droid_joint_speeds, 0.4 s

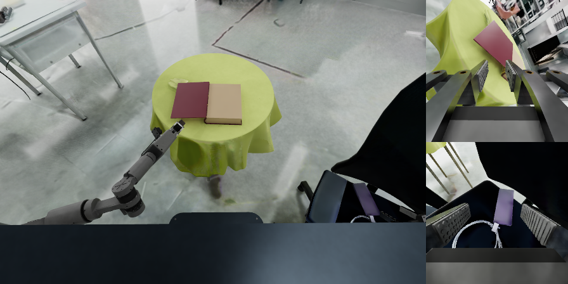R joints -140 88 131 -72 116 60 -105, 204 -694 -121, 69 15 -70, 22 -98 0, 80. L joints 77 94 -33 -103 45 64 -125, 481 140 85, 87 -27 -42, 16 -66 74, 30. Torso joints 18. Base. Camera 63 0 656, 52 1 -85, 0 -100 -2

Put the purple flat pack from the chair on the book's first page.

[0.09, 0.07, 0.04, 0.14, -0.08, -0.06, 0.01, 0.01, 0.00, 0.00, 0.00, 0.00, 0.00, 0.00, 0.00, 0.60, 0.000, 0.000, 0.000, 0.000]
